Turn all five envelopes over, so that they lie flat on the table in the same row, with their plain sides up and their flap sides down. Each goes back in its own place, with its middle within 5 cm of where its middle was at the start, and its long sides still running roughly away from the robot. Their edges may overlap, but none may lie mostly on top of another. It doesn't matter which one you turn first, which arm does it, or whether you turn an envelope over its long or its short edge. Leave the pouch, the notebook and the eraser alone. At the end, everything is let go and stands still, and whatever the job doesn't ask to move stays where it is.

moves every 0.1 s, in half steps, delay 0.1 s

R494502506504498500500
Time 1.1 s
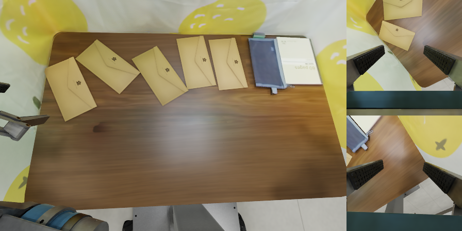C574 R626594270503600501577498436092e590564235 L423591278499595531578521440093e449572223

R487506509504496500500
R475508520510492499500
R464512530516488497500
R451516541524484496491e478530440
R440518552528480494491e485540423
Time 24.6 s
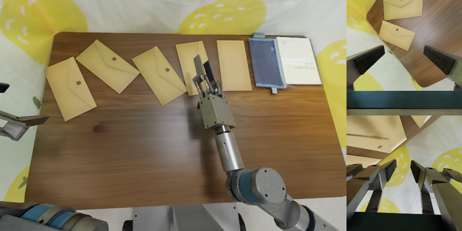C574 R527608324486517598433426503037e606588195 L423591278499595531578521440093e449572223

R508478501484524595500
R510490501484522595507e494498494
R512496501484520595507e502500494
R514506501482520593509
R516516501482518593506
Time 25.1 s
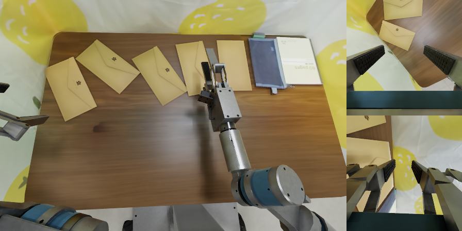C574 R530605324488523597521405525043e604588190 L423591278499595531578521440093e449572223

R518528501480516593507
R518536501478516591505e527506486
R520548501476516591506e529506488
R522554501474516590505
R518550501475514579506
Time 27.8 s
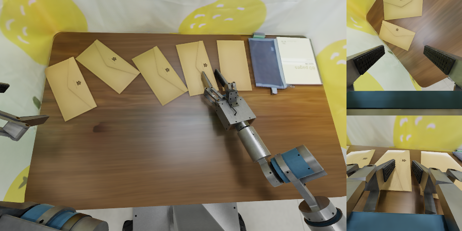C574 R538628325472532591596506527039e611589181 L423591278499595531578521440093e449572223

R504502500
R502502500500500498494
R502502500500500498494
R500502500500500500495
R500502500500500500505
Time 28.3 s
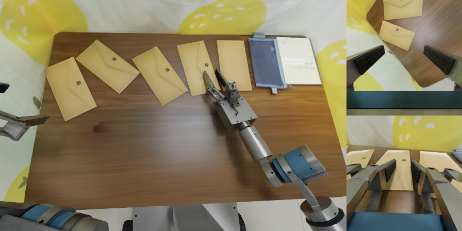C574 R538628325472532591596505528038e612589181 L423591278499595531578521440093e449572223

hold
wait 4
R500492496500500500507
R500484494
R503476492504500500500
R503468492506502500500
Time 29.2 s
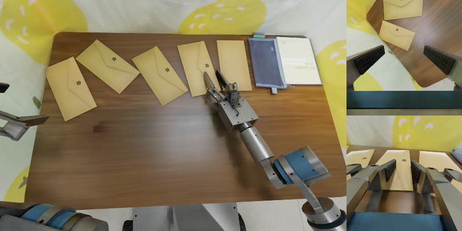C574 R539627323473532591596505527038e612589180 L423591278499595531578521440093e449572223

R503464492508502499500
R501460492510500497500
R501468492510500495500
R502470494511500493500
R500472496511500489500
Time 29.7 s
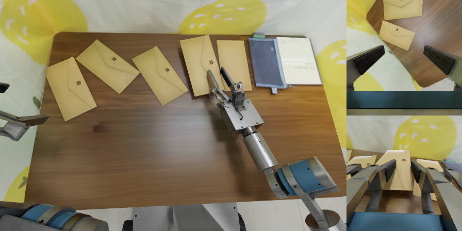C574 R540618321475526593596499526038e609588174 L423591278499595531578521440093e449572223

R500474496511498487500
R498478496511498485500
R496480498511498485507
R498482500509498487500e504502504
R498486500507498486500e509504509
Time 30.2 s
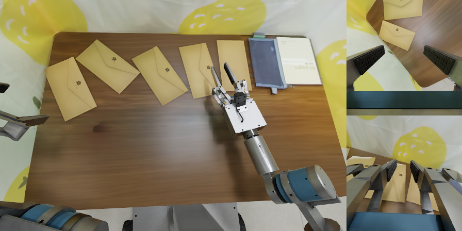C574 R539613320476520595595484527033e607587171 L423591278499595531578521440093e449572223

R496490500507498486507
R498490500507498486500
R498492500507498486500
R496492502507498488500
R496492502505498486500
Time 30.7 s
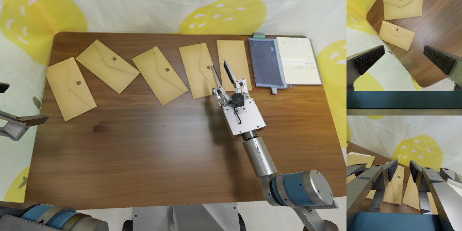C574 R540610320477516596592471527031e608587172 L423591278499595531578521440093e449572223

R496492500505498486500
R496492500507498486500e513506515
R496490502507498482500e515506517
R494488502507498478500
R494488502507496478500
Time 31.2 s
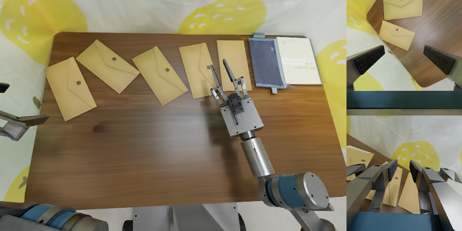C574 R539608320479515597586455526031e609588174 L423591278499595531578521440093e449572223

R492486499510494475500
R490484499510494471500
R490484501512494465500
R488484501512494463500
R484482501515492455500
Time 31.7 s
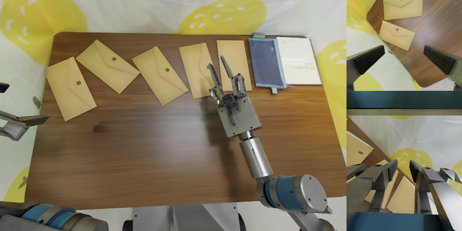C574 R536604320477512597566429524031e610588176 L423591278499595531578521440093e449572223

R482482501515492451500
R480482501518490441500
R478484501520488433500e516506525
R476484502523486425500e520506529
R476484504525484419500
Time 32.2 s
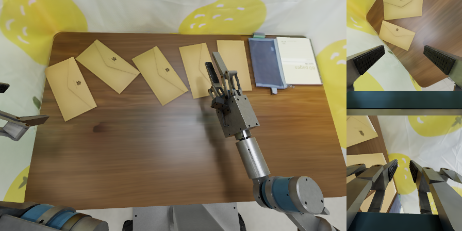C574 R531601320474509596510401512031e611589180 L423591278499595531578521440093e449572223

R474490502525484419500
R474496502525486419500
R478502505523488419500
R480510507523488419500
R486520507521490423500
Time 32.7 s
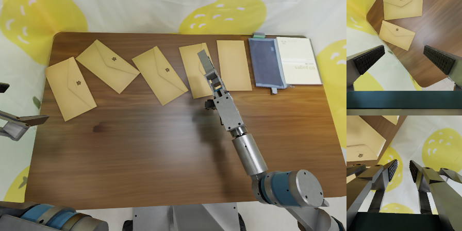C574 R524600321468509594436425486031e614590187 L423591278499595531578521440093e449572223

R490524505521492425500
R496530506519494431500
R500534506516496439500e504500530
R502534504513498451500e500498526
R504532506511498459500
